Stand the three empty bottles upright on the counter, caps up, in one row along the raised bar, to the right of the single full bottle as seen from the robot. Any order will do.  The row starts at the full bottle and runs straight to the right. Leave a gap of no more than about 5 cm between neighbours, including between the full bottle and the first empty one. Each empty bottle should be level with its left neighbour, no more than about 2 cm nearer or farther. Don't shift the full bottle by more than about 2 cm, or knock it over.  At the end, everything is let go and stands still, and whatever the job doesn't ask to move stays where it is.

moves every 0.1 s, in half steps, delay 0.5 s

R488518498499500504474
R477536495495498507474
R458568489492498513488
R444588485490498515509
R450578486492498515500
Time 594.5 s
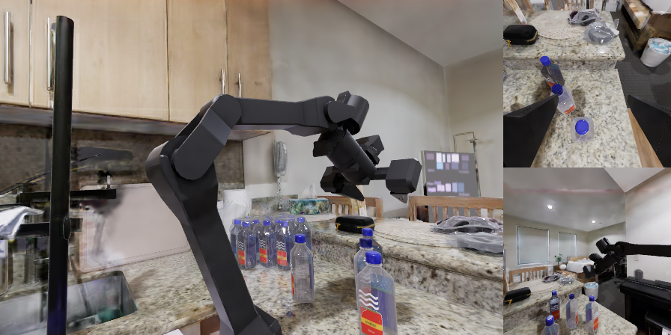C497 R570515381565562543556499417086

R464554491495498511500
R483524496
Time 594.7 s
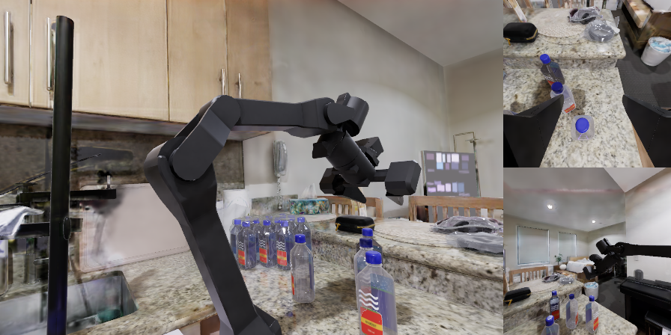C497 R568518380563565543557499418052

R494508499
hold
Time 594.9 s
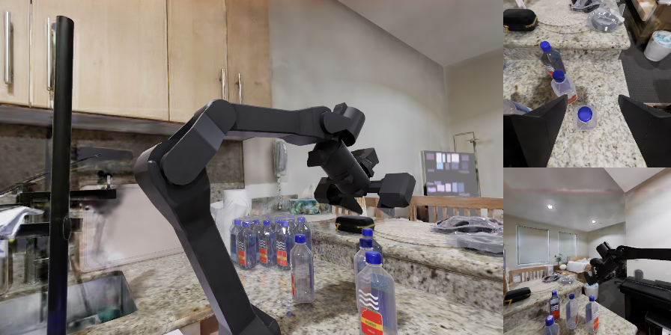C497 R562527379559570541558499419061

hold
hold
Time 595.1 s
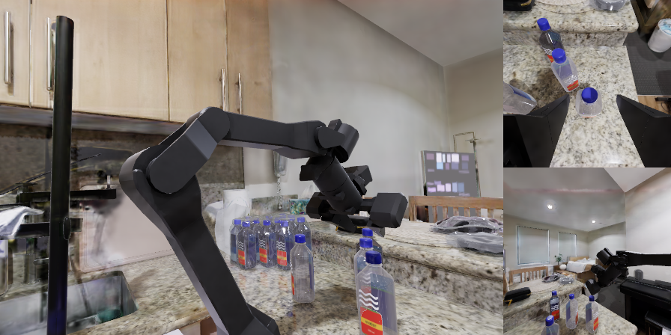C497 R558532377556573540558499419059

hold
hold
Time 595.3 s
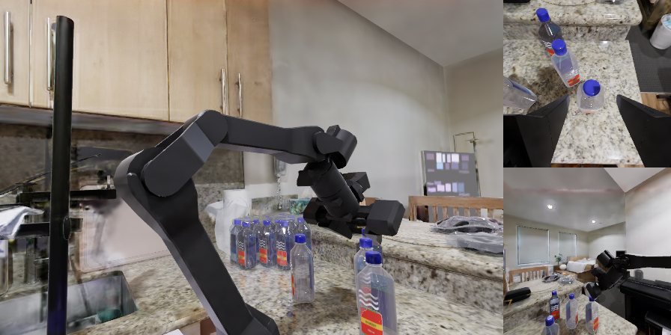C497 R557534377555573540559500419059

R511514507
R520530514
R526544517
R529550518
R522540515498500500484
R513526510498500500484
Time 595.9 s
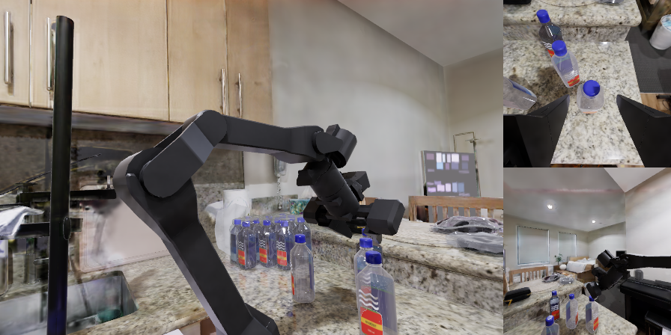C497 R558534377556573540559500419059

R507512505500500500470
R502508502500500500486
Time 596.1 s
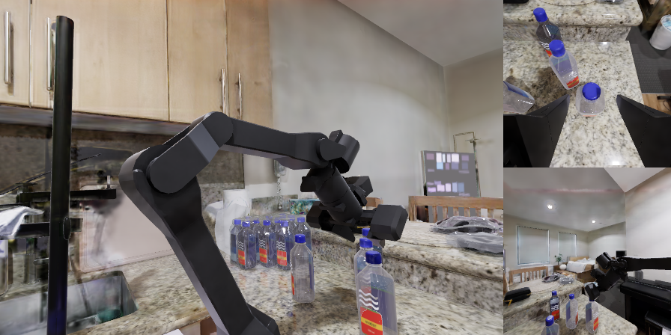C497 R561538379556573540558500419059

R502504500498500500487
R502504500498500500493
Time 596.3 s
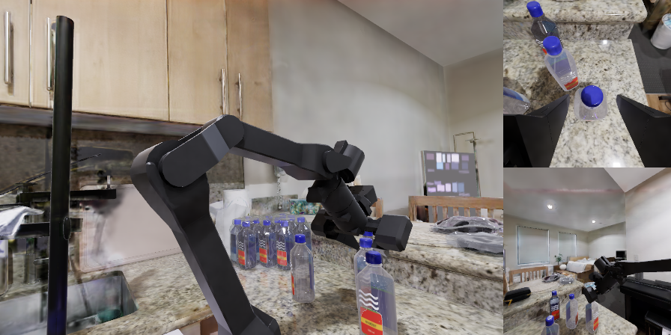C497 R563543381556573540558500419050

R500492502500500500493
R500482500500500500493
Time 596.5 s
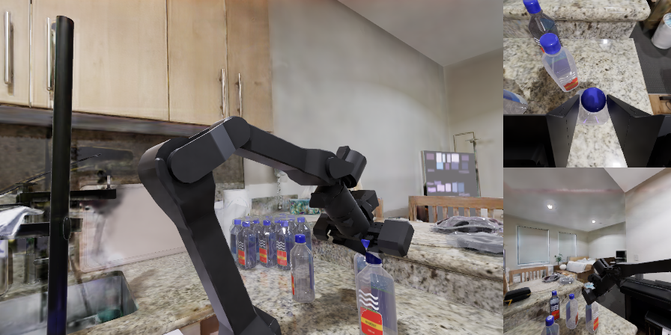C497 R564544382556573540558500419033

R500470500
R500466500
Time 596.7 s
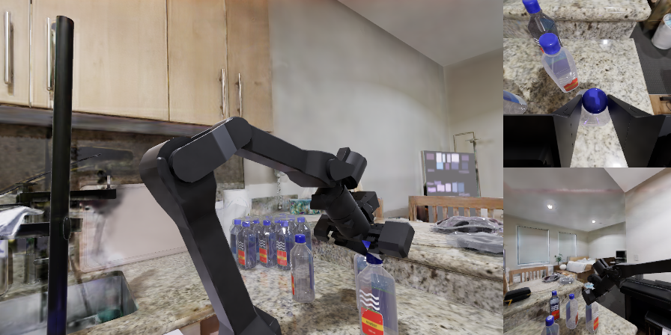C497 R564544382556573540558500419028

R500478500
R500494500
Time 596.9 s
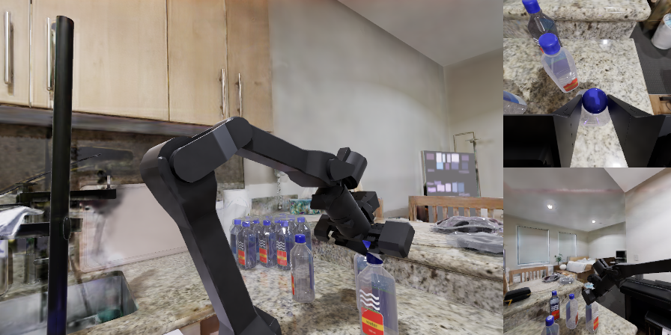C497 R564544382556573540558500419028

hold
hold
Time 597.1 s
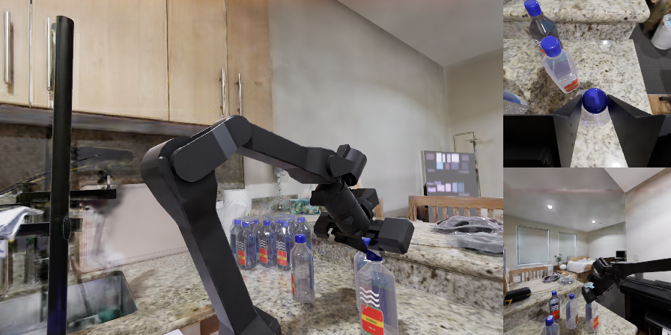C497 R564541382556573540558500419028

R520502495
R539500493
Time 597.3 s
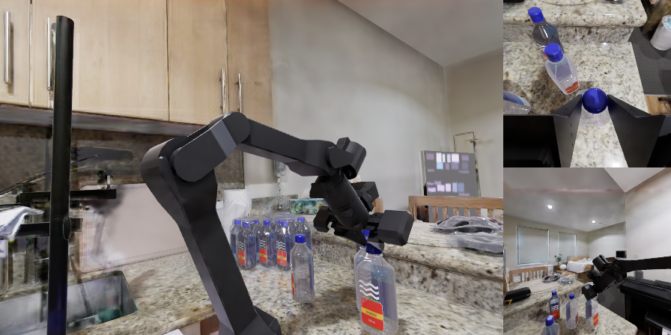C497 R564538382556573540558500419028

R576500492
R600498497
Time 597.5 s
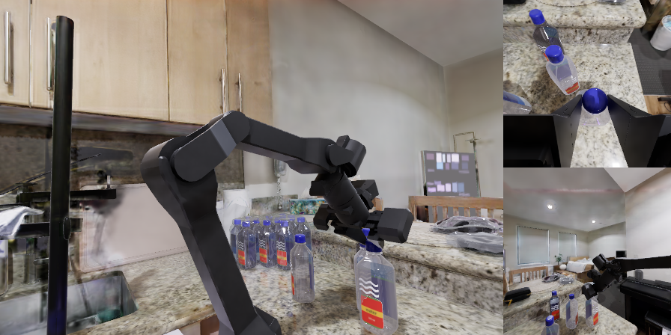C497 R564538382556573540558500419028

R613496517
R610496540500498500490
R590496571
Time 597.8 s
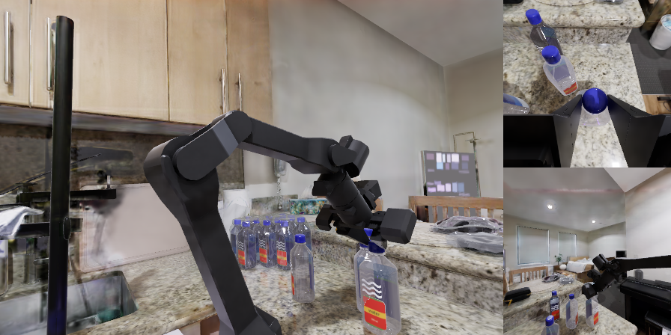C497 R568538381556573539558500418028

R571496594
R545496613
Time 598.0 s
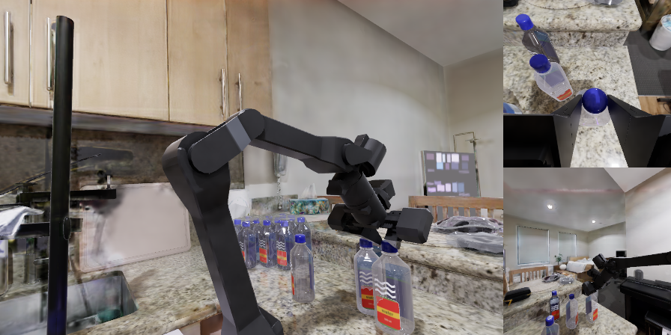C497 R578539380556573539558500418028

R531498617
R517504613498500502504
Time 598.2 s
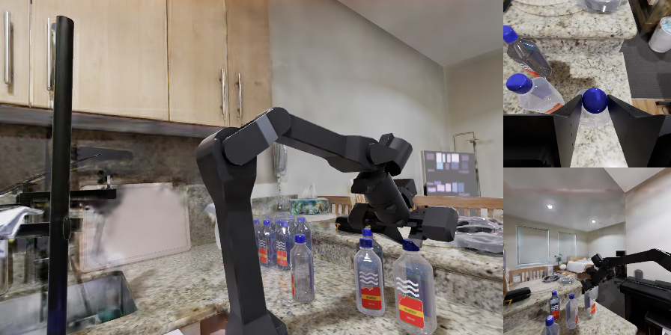C497 R589538384555573540558500419028

R512508605500500502490
R507522568500500500493
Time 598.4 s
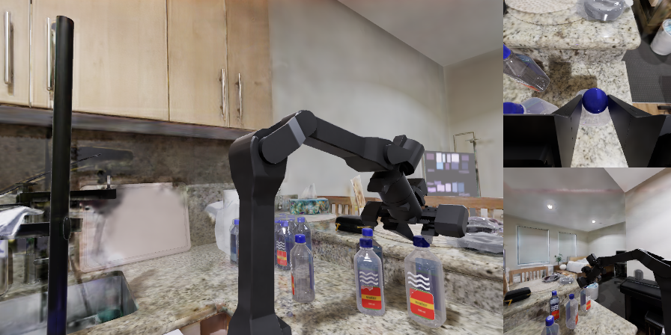C497 R596539394555573540559500419027

R505532536500500500493
R502530512500500500493
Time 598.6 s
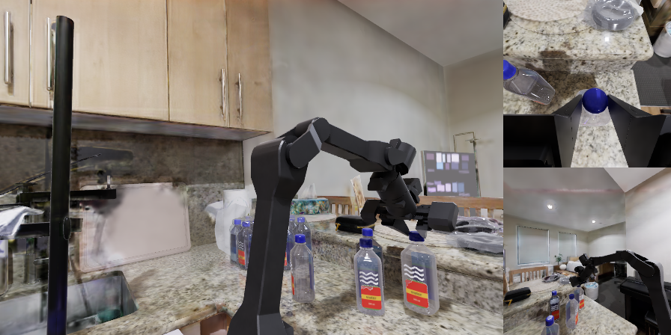C497 R599539406555574540559500419027

R501522504
R500510500500500500534
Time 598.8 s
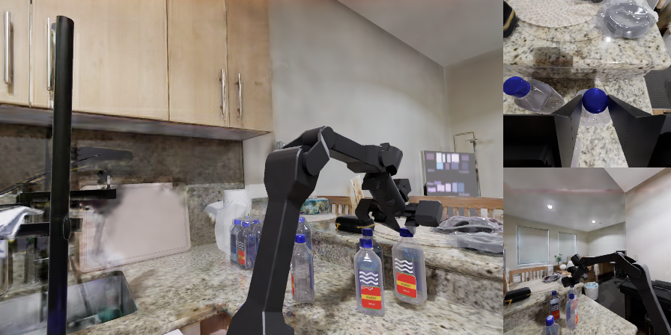C497 R600540416554574539559500420027

R500508498498500502534
R500510498498500502524
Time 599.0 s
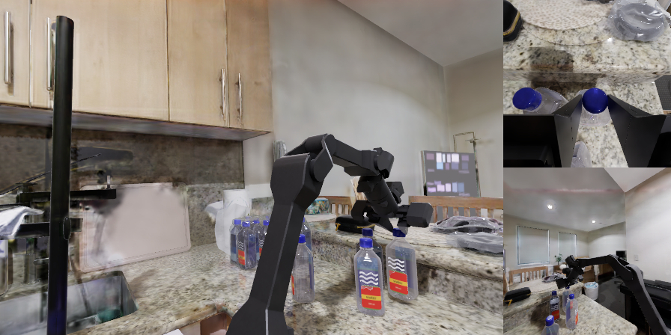C497 R601543420554574540559500419027

hold
hold
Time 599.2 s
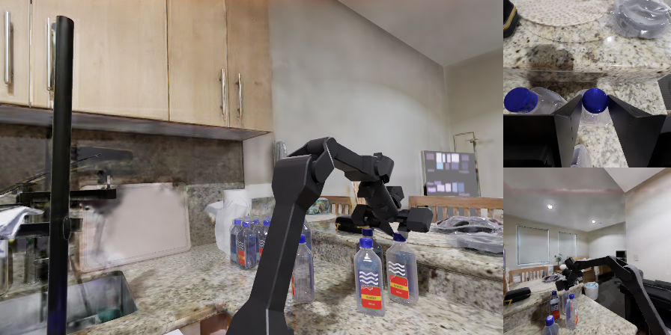C497 R601544421555573540559500419027

hold
hold
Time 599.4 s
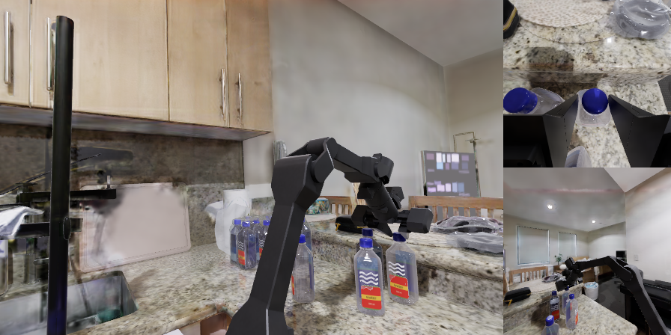C497 R601546421554574539559499419058

R491484493
R482470488
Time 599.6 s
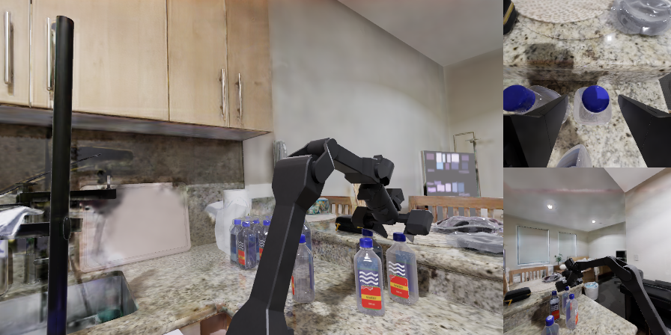C497 R601546421554574539559499419060

R460448475
R443434465
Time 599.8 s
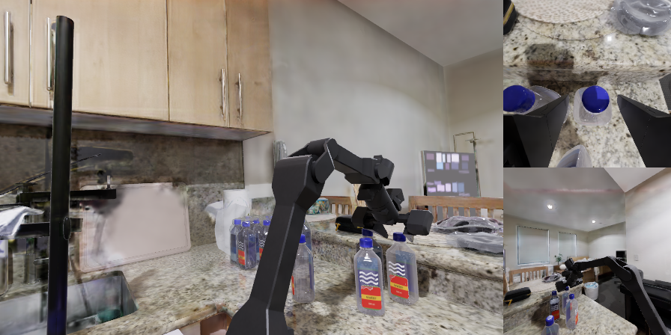C497 R601546421554574539559499419060

R418450456
R401476454
R393506455
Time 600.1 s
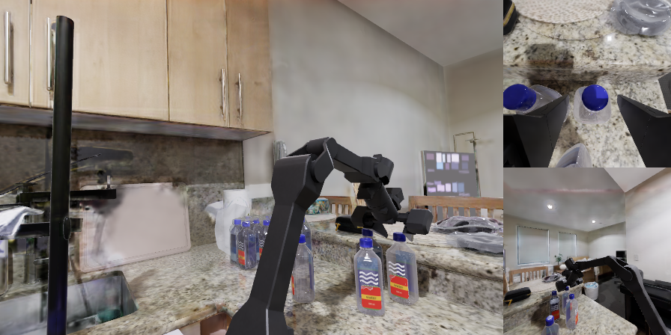C497 R599543420554574539559499419060

R395516455
R421516466500502498500
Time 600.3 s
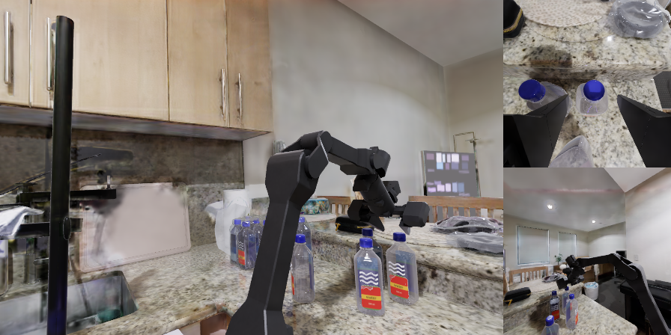C497 R594536416554574540559500420060

R445512479
R476504489
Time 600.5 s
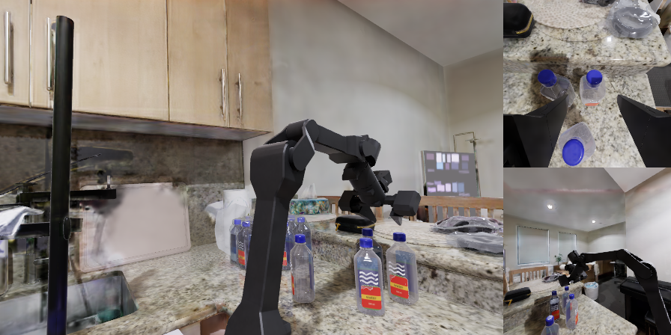C497 R584533412554574540559499420060

R493502495
R502500498
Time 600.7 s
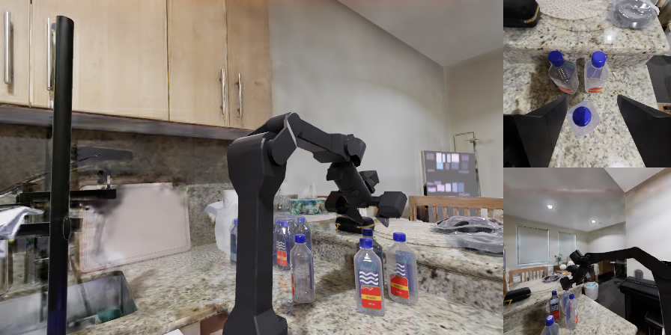C497 R573534407554574540560499420060

hold
hold
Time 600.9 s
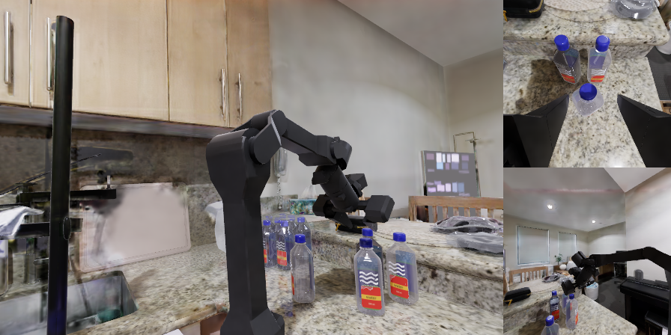C497 R568535405555574539559498419060

hold
R509514511
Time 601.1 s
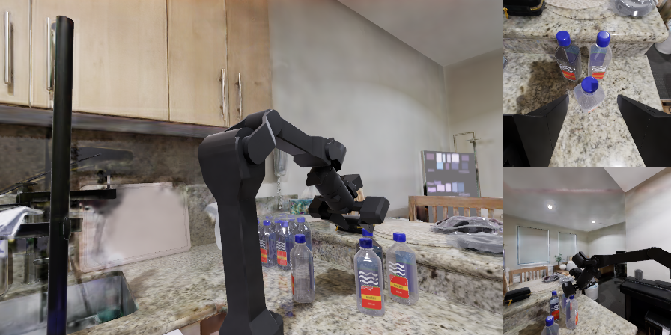C497 R567535404555574539559499419060

R519532520
R528544527
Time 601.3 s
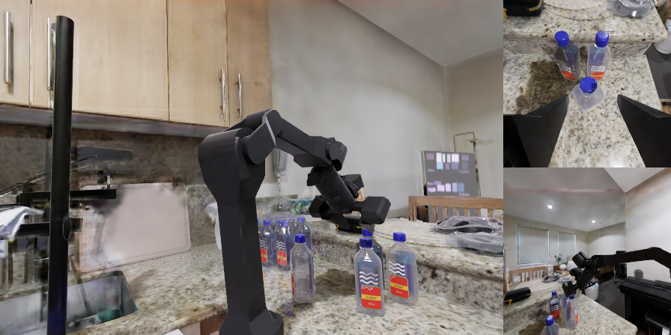C497 R567535404556574539559499419060

R532550528
R525538521500500500482
R514524516500500500482
R507512507500500500471
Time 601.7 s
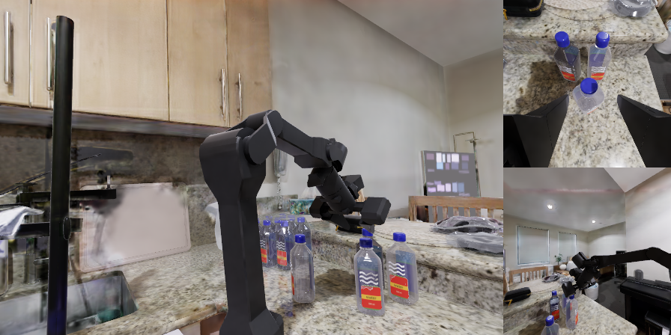C497 R568537406556573539559499419060

R504506501500500500486
R502502500500500500487
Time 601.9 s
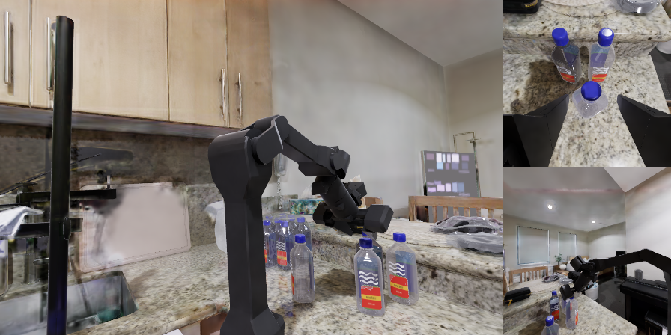C497 R572542409556573539558499419060

R500502502500500500493
R500492502500500500493
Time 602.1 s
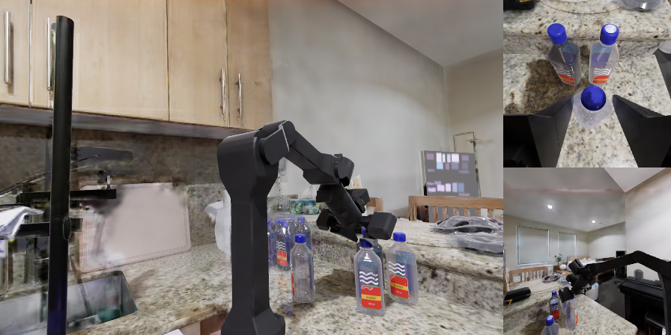C497 R573545410555573539558499419033

R500482500500500500493
R500470500
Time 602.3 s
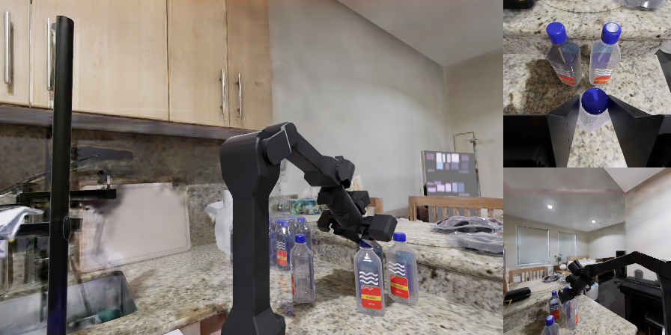C497 R574545410556573539558499419027

R500464500
R500476500
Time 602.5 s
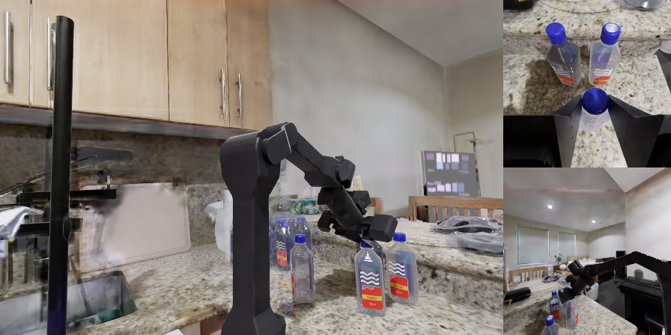C497 R574545410556573539558499419027

R500492500
hold
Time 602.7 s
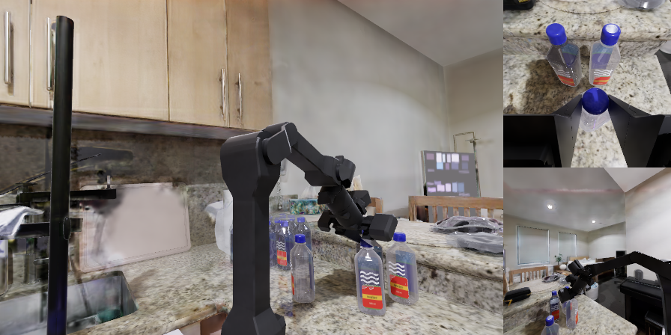C497 R574544411556573539558499419027

hold
hold
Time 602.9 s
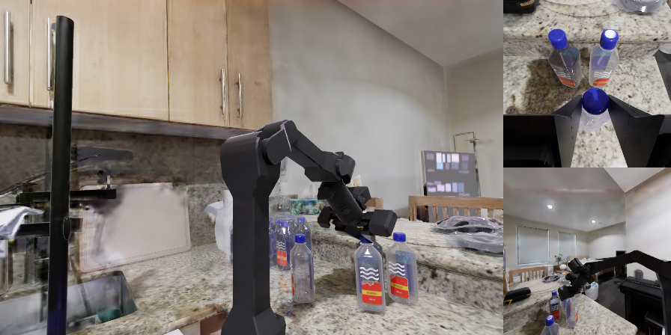C497 R574541411556573539558499419027

R510500487
R522500471
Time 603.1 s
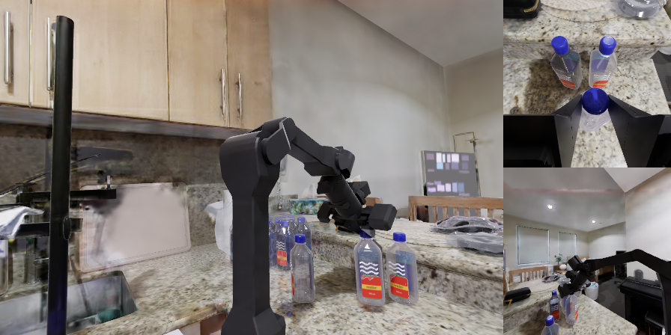C497 R574540411556573539558499419027

R547500445
R563500429
R584500433
R595498443
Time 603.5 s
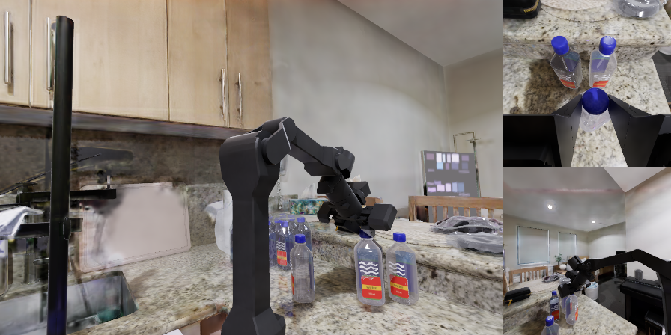C497 R574540410556573539558499419027

R602496479500498502490
R604496507
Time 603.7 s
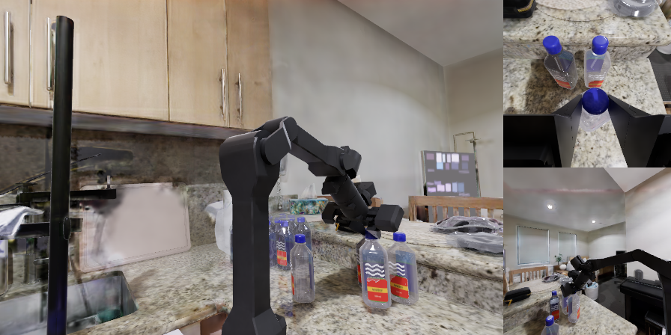C497 R579540405556573539558499419027

R590502537498498500504
R579508550
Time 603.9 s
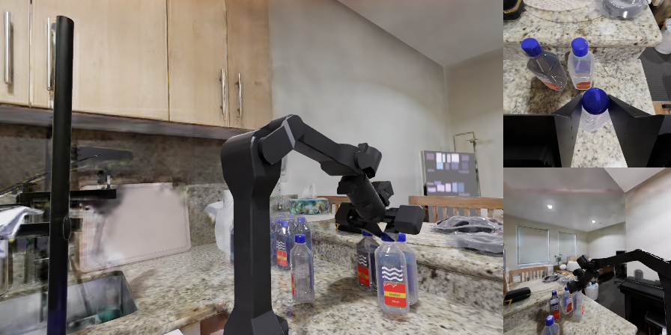C497 R587540397556573539558500418027

R549520538
R525528519
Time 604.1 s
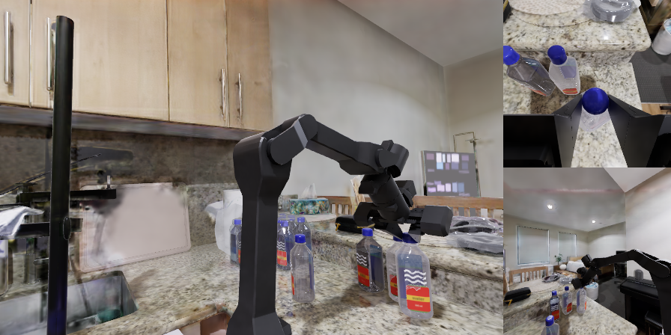C497 R598540394555574539558500419027

R509526505
R502520502
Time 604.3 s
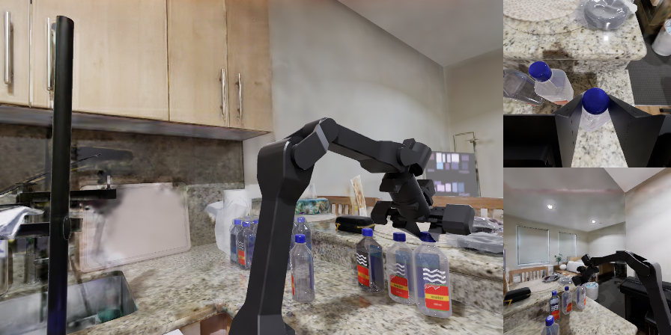C497 R607540397554574540558501419026

R500512500500500500535
R500504500500500500535
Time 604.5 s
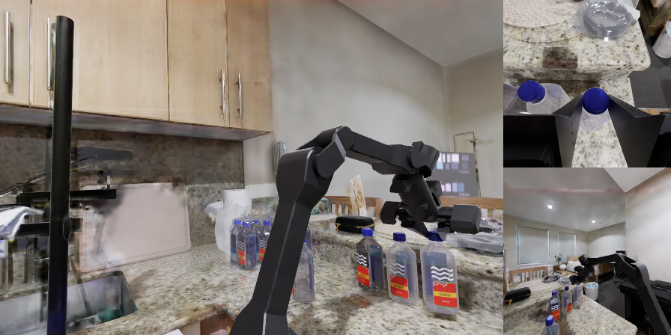C497 R613542402554574540559500419027

R500502500500500500524
hold
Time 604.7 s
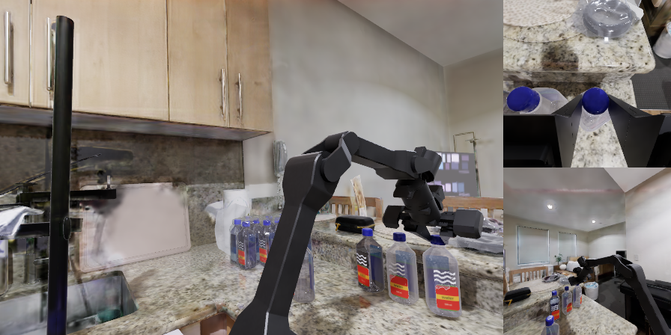C497 R614545403554574539559500419027

hold
hold
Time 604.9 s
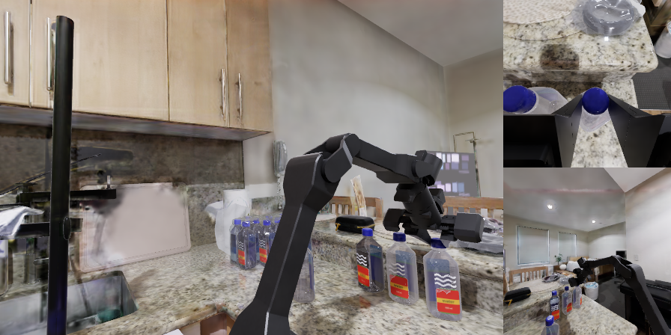C497 R614546403555574540559500419037

hold
R491486495
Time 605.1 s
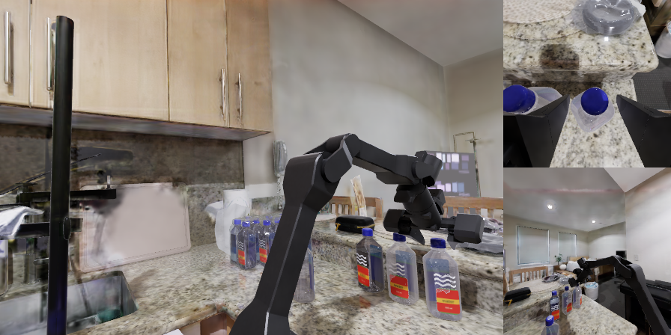C497 R614546403554574540559500419063

R482470488
R461446483
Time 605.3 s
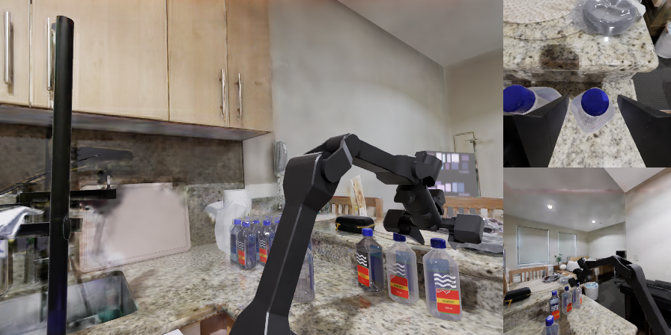C497 R614546403555574540559500419060

R443432479500498500500
R418444493500494500500
R402464509500490500500
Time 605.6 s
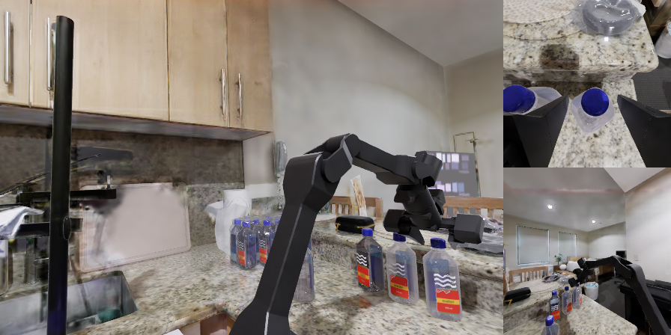C497 R613546402554574539559500419060

R387492529500486500500
R380502538500486500500
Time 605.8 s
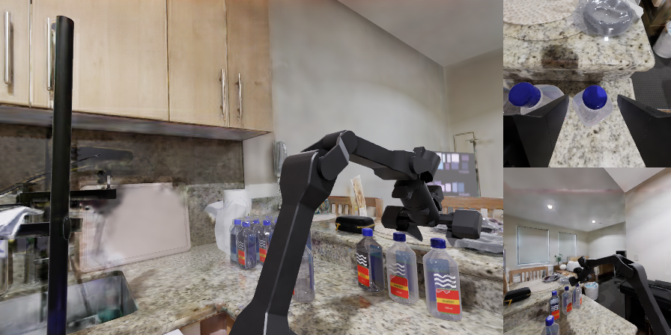C497 R610541401554574540559500419060

R376508542500482500500
R378508540500482500500
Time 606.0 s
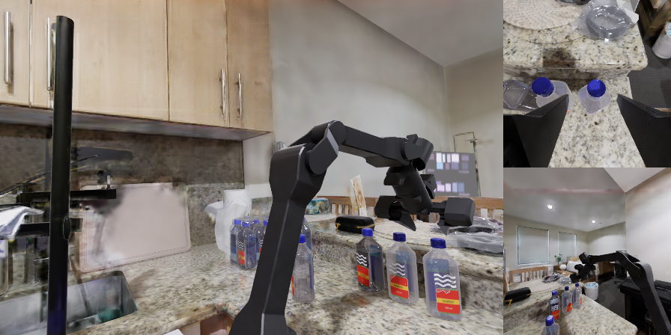C497 R603533399554574541560500420060

R378508540500480500500
R376508540500480500500
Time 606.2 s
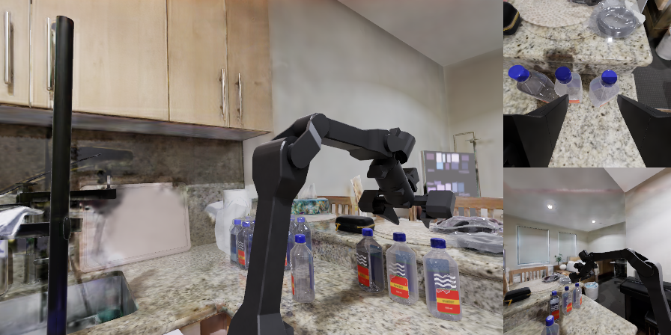C497 R592532402552574543564500423060

R376506540502480500500
R376508540500482500500
